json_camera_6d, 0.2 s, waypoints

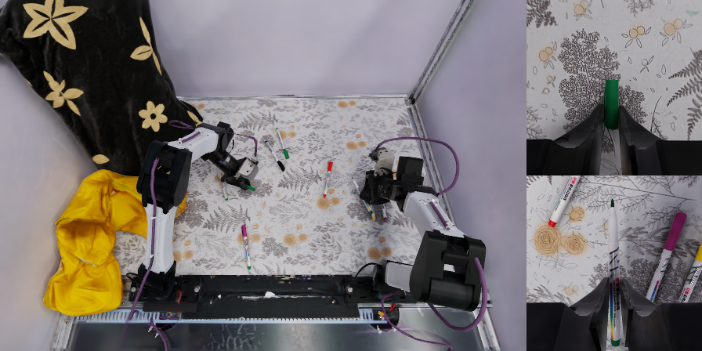R 317 57 997, -33 -13 93, 93 -18 31, 9. L -56 34 1066, 67 61 42, -46 79 -40, 12. Camera 972, -2 -50 -87
{"right": {"position": [0.317, 0.057, 0.997], "rotation": [-0.131, -0.975, -0.179, 0.934, -0.182, 0.308], "gripper": 0.009}, "left": {"position": [-0.056, 0.034, 1.066], "rotation": [0.577, -0.079, -0.813, -0.460, 0.791, -0.403], "gripper": 0.012}}

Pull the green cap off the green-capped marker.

{"right": {"position": [0.397, 0.062, 1.005], "rotation": [-0.043, -0.984, -0.174, 0.997, -0.054, 0.060], "gripper": 0.000}, "left": {"position": [-0.064, 0.048, 1.070], "rotation": [0.601, -0.075, -0.796, -0.464, 0.778, -0.424], "gripper": 0.001}}
